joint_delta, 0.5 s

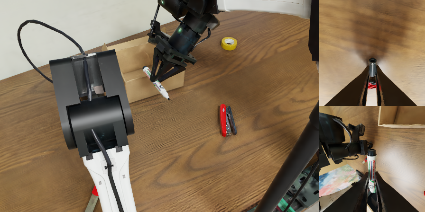R joints 21 113 97 -57 -38 25, 369 3 177, -2 66 -75, -1 -75 -66, 14. L joints -14 125 88 -54 1 -18, 388 162 15, -3 1 -100, 10 -100 -1, 14. Camera -93 260 694, 56 -32 -76, -50 -87 0

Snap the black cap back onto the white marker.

R500500500500500500486 L523292388428590543486
